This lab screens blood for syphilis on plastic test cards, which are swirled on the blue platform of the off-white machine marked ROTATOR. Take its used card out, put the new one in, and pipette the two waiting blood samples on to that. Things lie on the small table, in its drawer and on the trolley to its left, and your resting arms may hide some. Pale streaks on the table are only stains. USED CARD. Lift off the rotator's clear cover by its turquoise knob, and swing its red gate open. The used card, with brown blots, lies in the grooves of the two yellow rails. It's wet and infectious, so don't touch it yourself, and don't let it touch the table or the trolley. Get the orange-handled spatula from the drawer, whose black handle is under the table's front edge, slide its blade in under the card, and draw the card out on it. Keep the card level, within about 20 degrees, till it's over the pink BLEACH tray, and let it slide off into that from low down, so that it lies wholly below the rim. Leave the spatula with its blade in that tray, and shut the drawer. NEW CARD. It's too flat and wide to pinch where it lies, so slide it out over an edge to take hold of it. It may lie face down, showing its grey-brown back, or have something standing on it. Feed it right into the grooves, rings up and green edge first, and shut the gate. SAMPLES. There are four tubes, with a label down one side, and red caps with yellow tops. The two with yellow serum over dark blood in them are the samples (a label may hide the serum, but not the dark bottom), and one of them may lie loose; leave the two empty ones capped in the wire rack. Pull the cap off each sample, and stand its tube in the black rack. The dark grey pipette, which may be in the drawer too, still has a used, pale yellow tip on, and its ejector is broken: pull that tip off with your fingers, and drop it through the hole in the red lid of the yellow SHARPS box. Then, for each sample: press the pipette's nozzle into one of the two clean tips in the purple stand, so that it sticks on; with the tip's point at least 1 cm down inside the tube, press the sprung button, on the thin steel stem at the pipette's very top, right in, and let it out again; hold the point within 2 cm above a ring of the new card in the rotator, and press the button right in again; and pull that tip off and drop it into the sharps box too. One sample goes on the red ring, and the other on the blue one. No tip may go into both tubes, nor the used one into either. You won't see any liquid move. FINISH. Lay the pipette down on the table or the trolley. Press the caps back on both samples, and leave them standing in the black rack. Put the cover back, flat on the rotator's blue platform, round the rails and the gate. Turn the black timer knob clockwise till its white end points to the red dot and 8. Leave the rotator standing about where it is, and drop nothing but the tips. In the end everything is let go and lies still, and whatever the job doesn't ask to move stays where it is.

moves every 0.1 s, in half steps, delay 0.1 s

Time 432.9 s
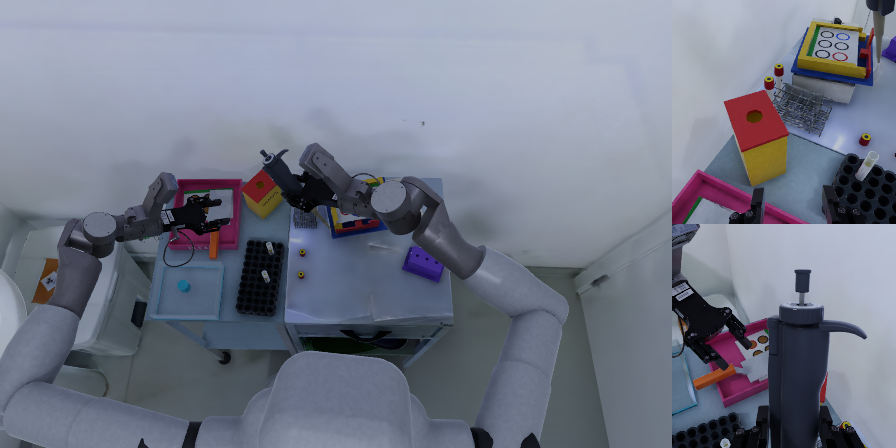C567 R474722365423549541545497589038e590714297 L432752364580546538545496411047e371702258

R537532475492498480490 L467510447495494503500
R544536472490498478490 L455514438495490507500
R528520483496500487490 L475510459497494506500
R528522481494498487490 L478510455497496504500
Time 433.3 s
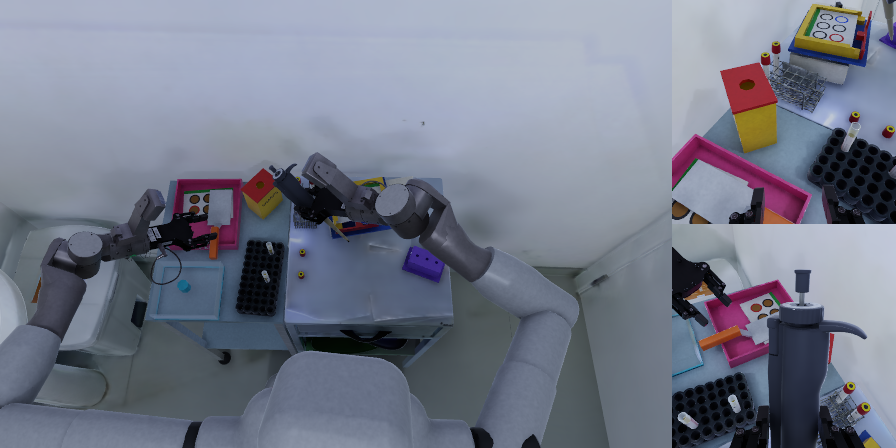C567 R481728360429560537543496590038e593711296 L425753355576549542550496413047e369695248

R538536473492498480490e525464497 L470508443497492504500
R546538474492500478490e527456497 L457512435497488507500
R533522486497500485490 L476510455497494504500
R531522486495500485490 L478508455497494504500
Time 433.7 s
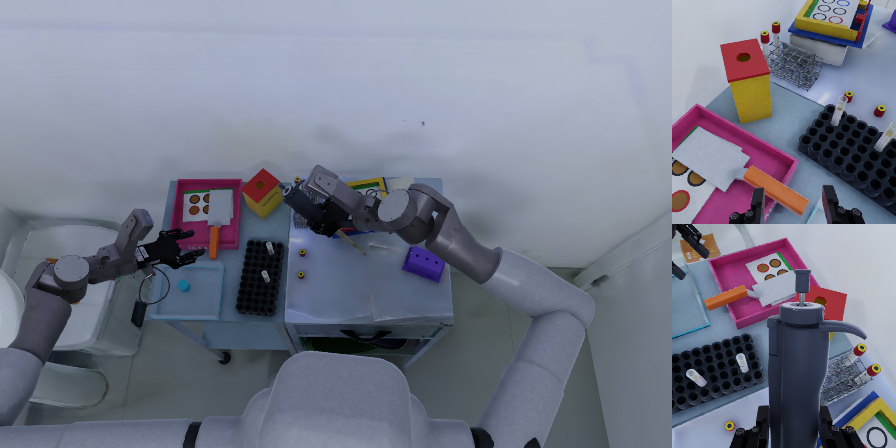C567 R487735354437571532542496591038e597706295 L419754345572552546555497417047e368686239

R537536475492498480490 L472506444497490504500
R542540471490498480490e517460497 L462508434497488506500
R530524483494500487490e516456499 L478510455497494504500
R533522488497500485490 L478508455497492504500
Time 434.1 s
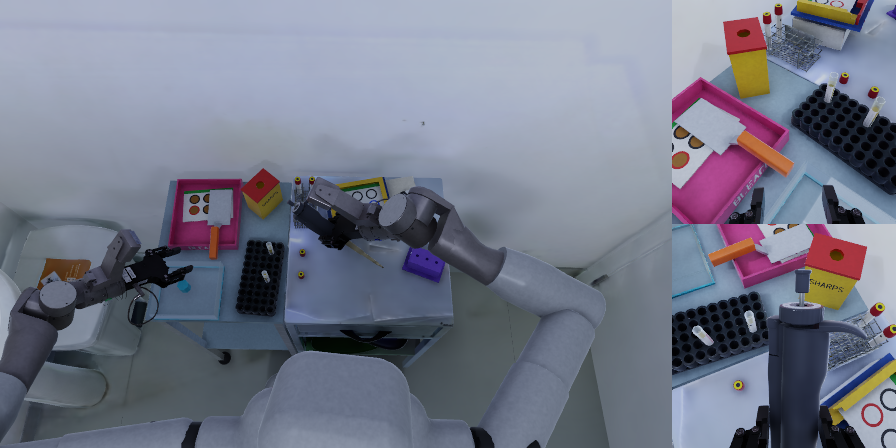C567 R494742348446580525540498592038e599702295 L413755335567554551561498421047e370676230

R539534477494498480490 L472504444497490504500
R544544472490498478490 L464508432497488506500
R528526483495500485490e506464501 L478506455497492504500
R530526483495500485490e506458501 L491520470498494502500
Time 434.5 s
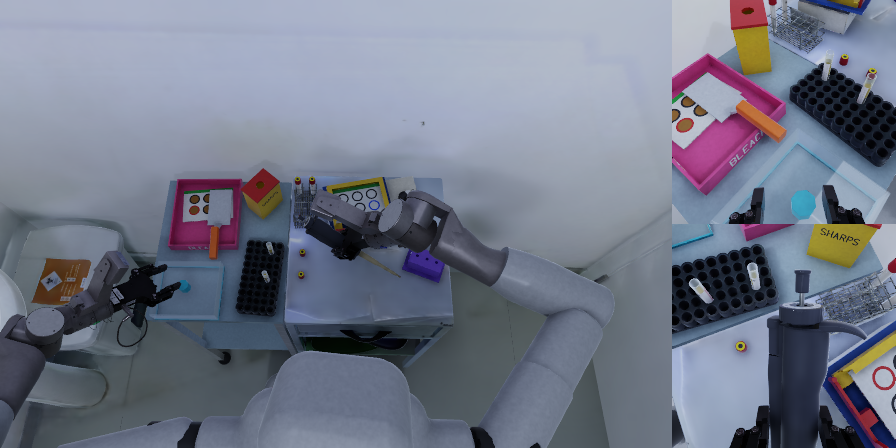C567 R500749343456588520538498592038e601698295 L407755325562556555567500425047e373668224

R543536478494498478490 L496528477500494502500
R548544470490500478490 L497536473498494502500
R544546470490500478490 L499522484
R546546472490498476490e493450505 L503510493
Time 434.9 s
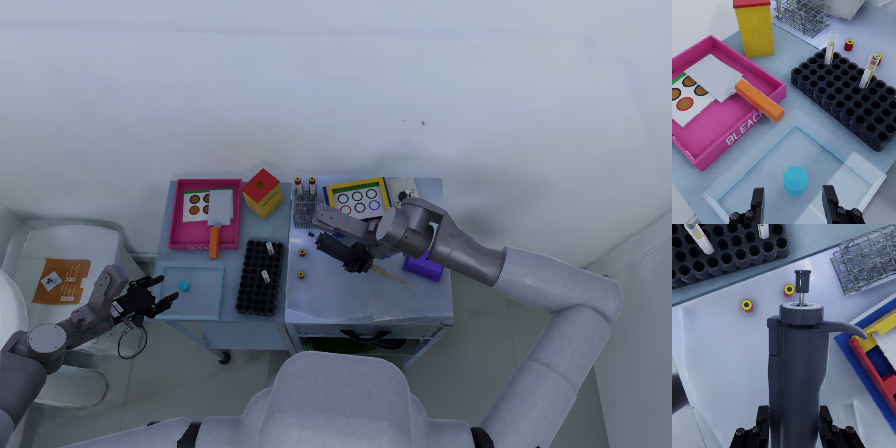C567 R508757337468594514537499593038e601691295 L405760321559557558570501428047e374666223

R546546470490498476490 L502502498
R546544472492498476490 L503502496
R544548470490498478490 L502502498
R540544473492498480490 L502502498
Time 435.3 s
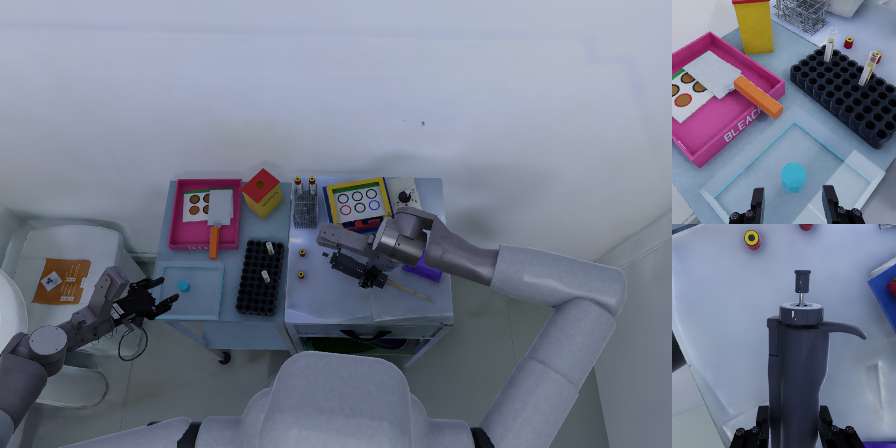C567 R517767330484599506536500593038e599684297 L405760321558557558570501429047e374666223

R529528485495500485490e482468509
R515528495498500491490e482472509
R509530506
R508532501
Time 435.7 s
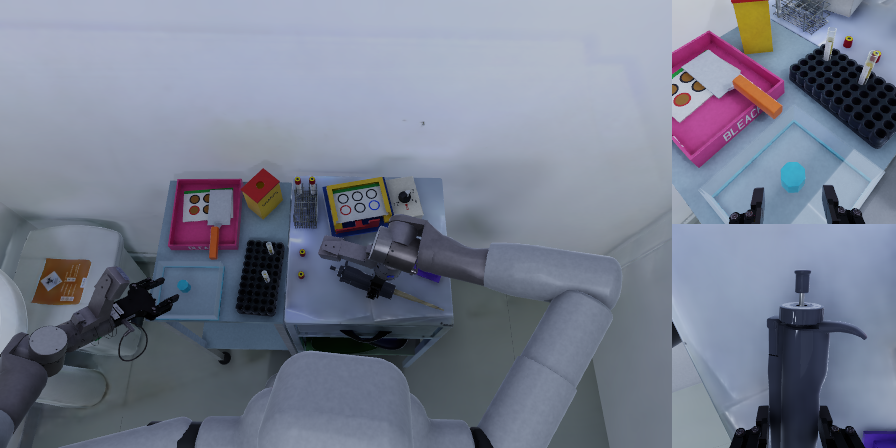C567 R521774326493600502535501594038e595679298 L405761321558557558570501429047e374666223

R506524503
R504520503e480472508
R503518505e474462509
R508512510
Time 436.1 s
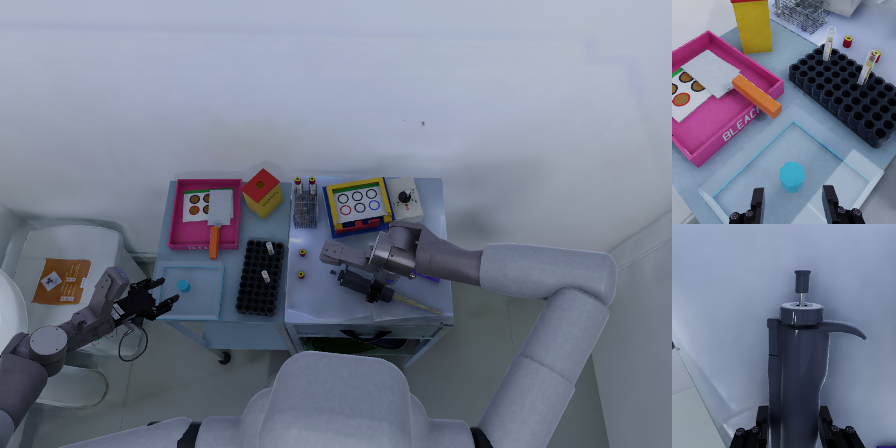C567 R521779325492600501535502594038e593678299 L405761321559557558570500429047e373666223

R505512507
R501514504e480482506
R501516504e476478508
R507508507
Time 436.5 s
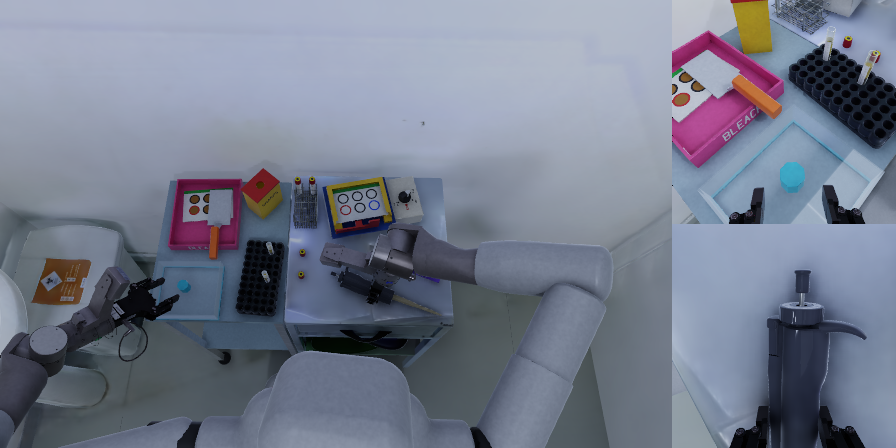C567 R522782326493600501535501594038e591675300 L405761321559557558570500429047e373666223

R505502507
R503500505
R501498506
R501498506
R501498506
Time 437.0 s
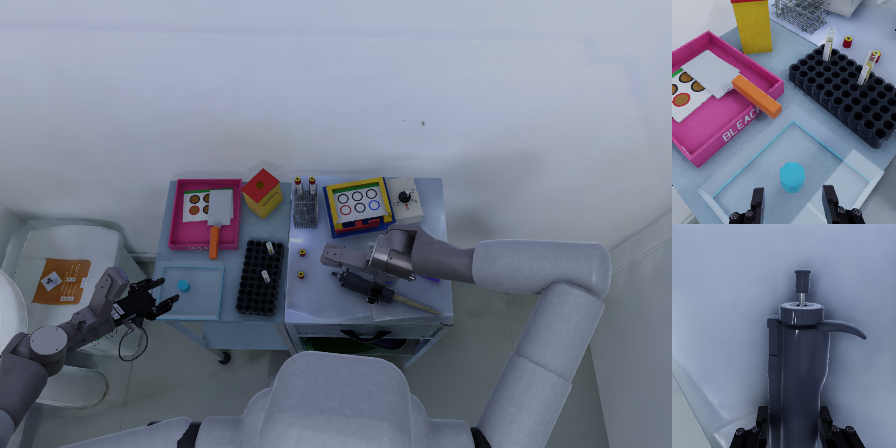C567 R522783326493600502535501594038e589674301 L405761321559557558570500428047e373666223

hold
hold
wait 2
R500500500500500498519
R500500500500500498519
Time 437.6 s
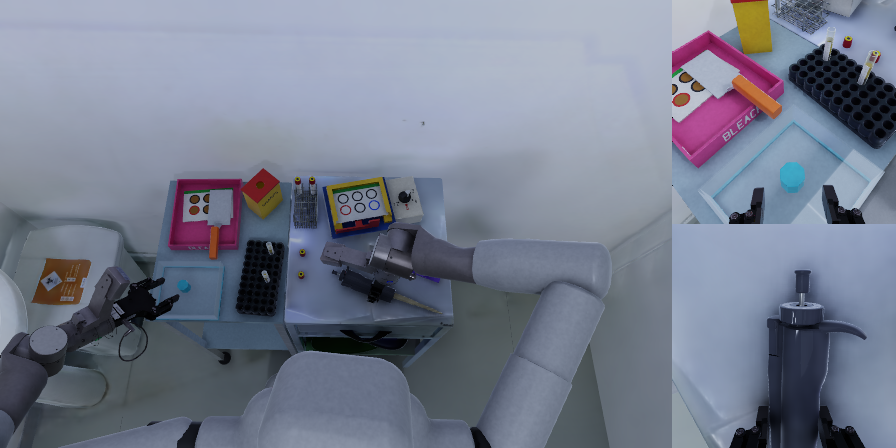C567 R522783326493600502535500594038e589673301 L405761321559557558570500428047e373666223

R502500500500500500517
hold
hold
hold
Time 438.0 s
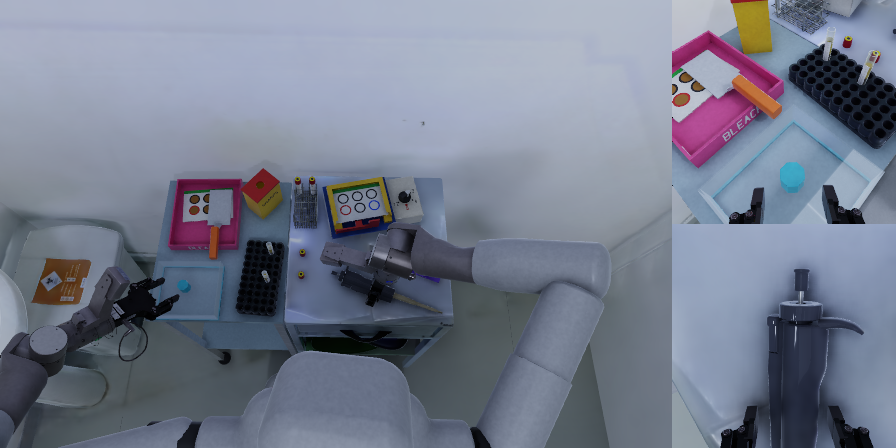C567 R522782327494600502535500594056e589673301 L405761321559557558570500428047e373666223

hold
R493462503502500502476
R484424507503502507476
R459432523509504518486
R443462534513506527500e510488490
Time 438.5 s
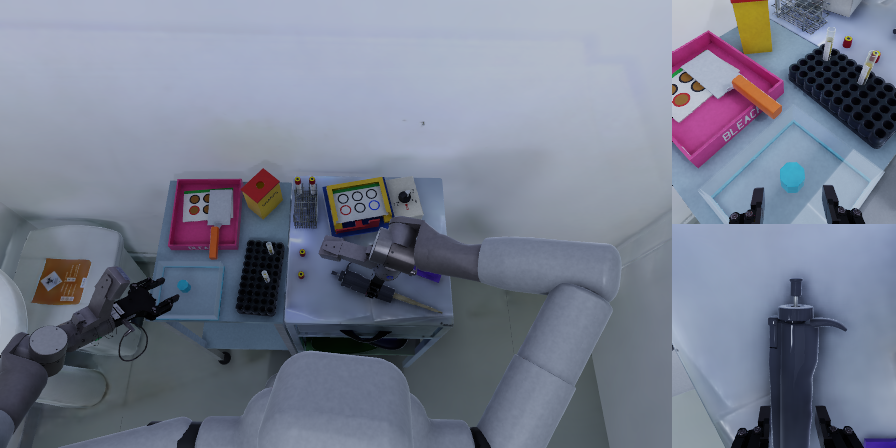C567 R520774328490599504536500593034e591670299 L405761321559557558570500428047e373666223

R460484519508504520500e503492496
R462488519509504518500
R444488528512506525500
R458492516508504520500
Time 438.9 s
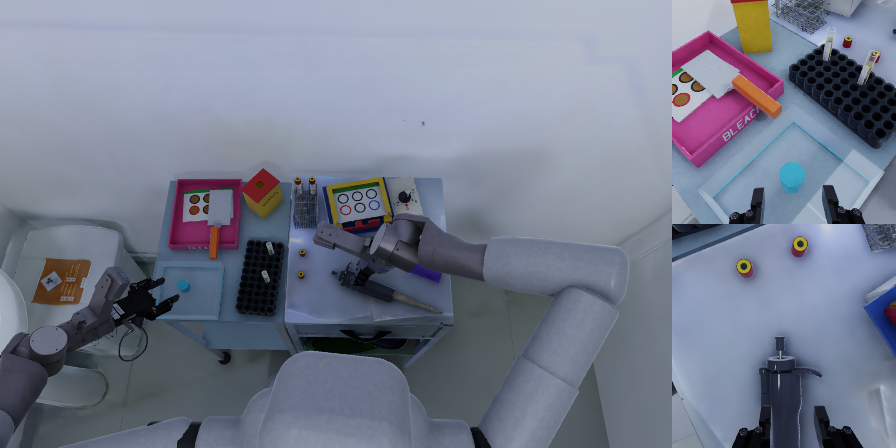C567 R509769334474596513540498592033e592669298 L405761321559557558570500428047e373666223

R458496516508504520500
R444496526511506527500
R460498517507504518500
R462502519507506518500e505540505
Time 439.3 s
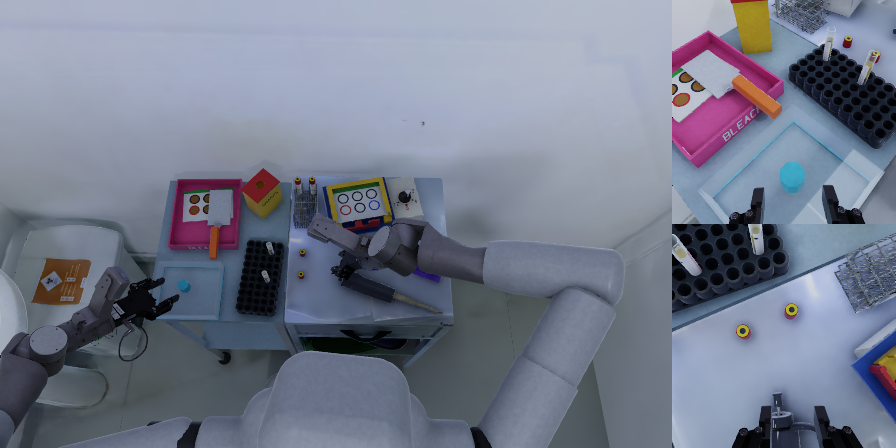C567 R499768339459589521543498590033e593674299 L405761321559557558570500428047e373666223

R441498530513508527500e503552507
R459504515506504520500
R465508512505504515500
R457502520508506520500
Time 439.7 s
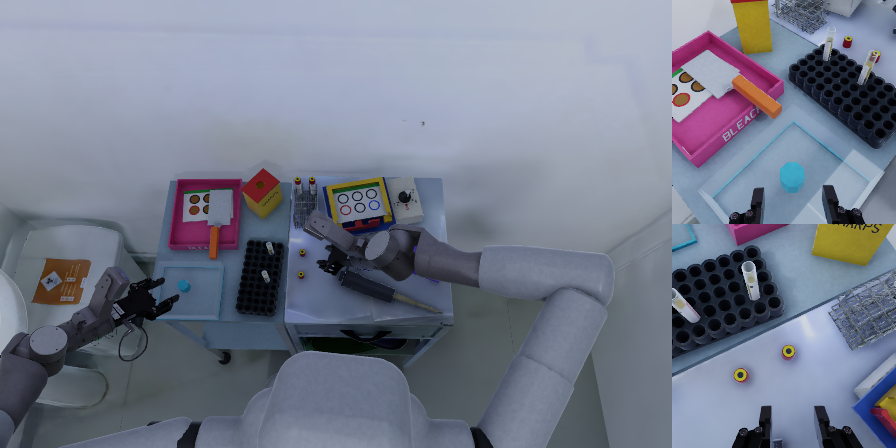C567 R491767344448580529547498588033e594681300 L405761321559557558570500428047e373666223

R459508513507504518500
R474506507504502511500
R481512505501500506500
R484516507
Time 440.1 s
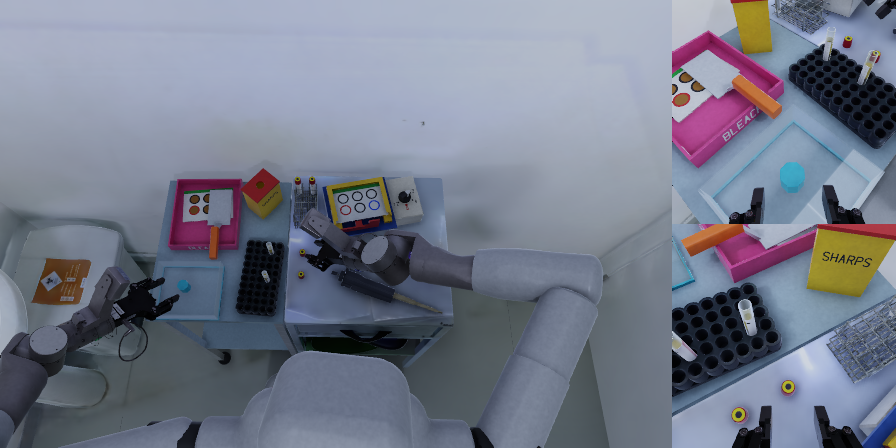C567 R484768347441573535550499587033e592686301 L405761321559557558570500428047e373666223

R485520503502500502500
R487516502e495524503
R490516500500500502500e496522501
R489512504
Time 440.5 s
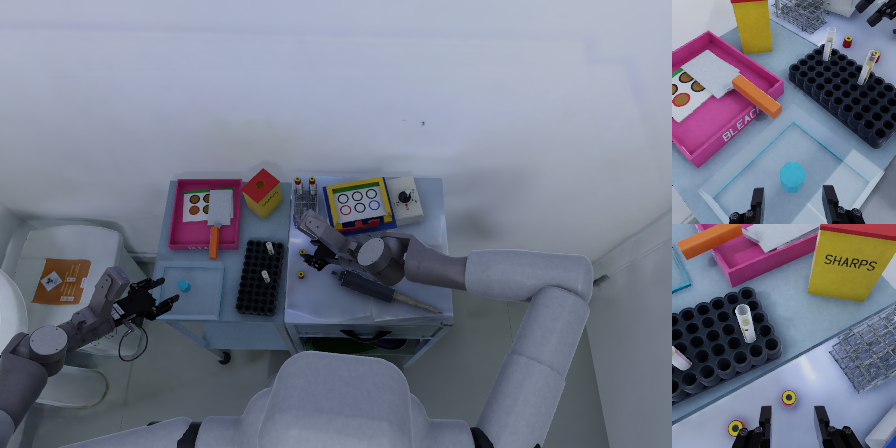C567 R482771348440572536550499586033e590689302 L405761321559557558570500428047e373666223

R489512504501500504500
R489512502
R494512497
R496504497
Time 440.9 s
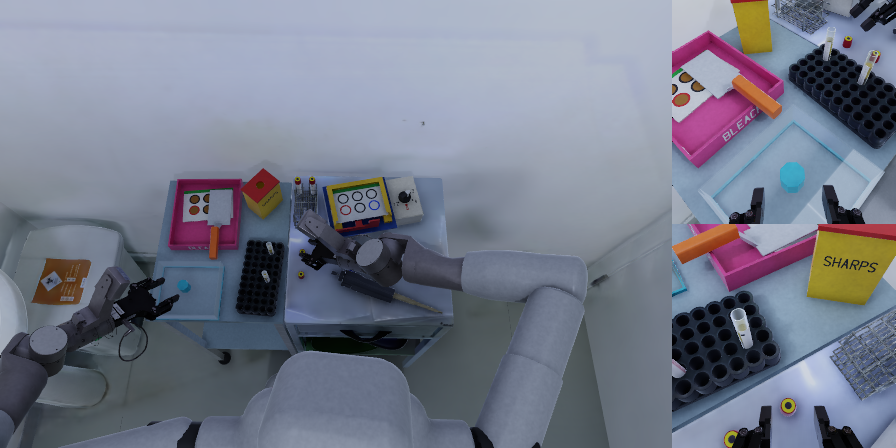C567 R480773349439570536551500586033e589692302 L405761321559557558570500428047e373666223

hold
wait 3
R491522502
R485542505498502500500
R481552505
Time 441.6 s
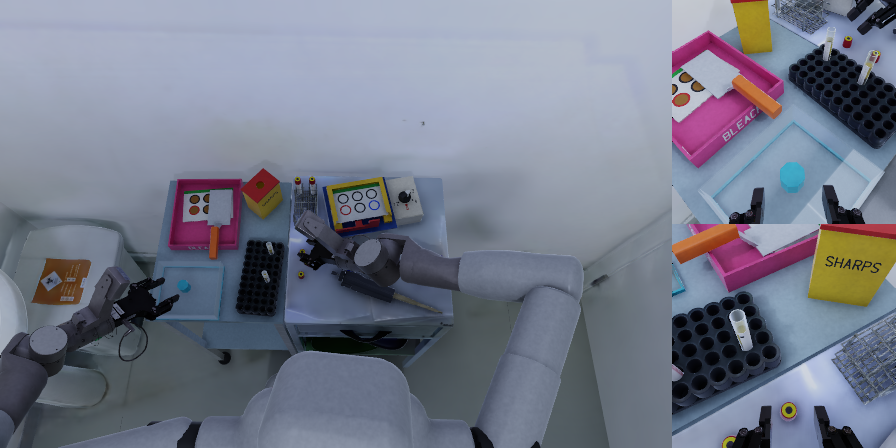C567 R479775350438570536551500586033e588693303 L405761321559557558570500428047e373666223

R478548508
R487530506500500498467
R496512499500500498467
R500502500500500500481
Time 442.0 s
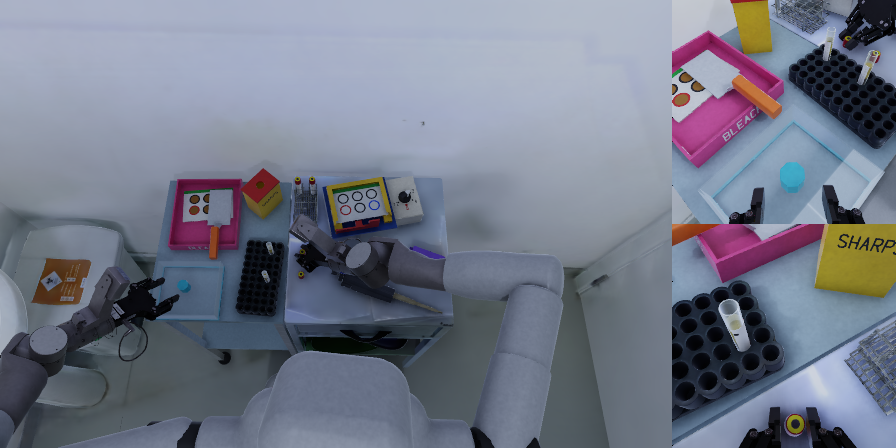C567 R476783351439571536551500586017e583697305 L405761321559557558570500428047e373666223

R500500500500500500486
R502500500500500500486
R502500500500500500486
R500476500
R500452500
R480422498502490502490e513474498
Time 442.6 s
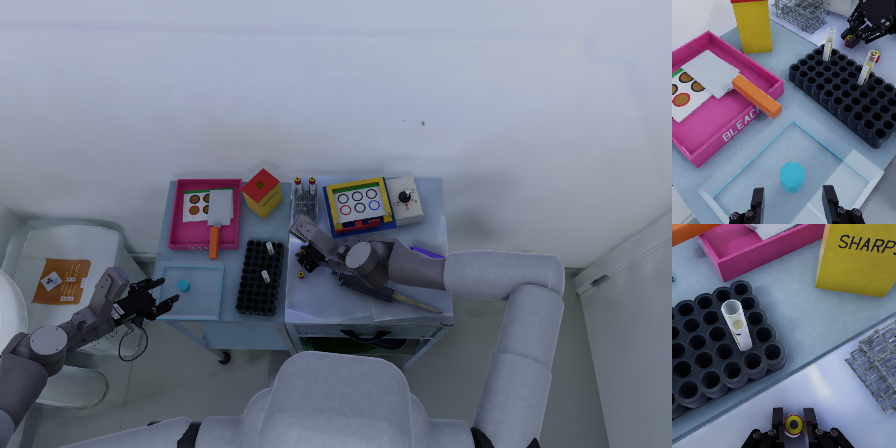C567 R476781351439571536551500586015e583696305 L405761321559557558570500428047e373666223

R467410494502480502490e504470501
R458402494502476502490
R458404494502476500490
R458416496502478500490
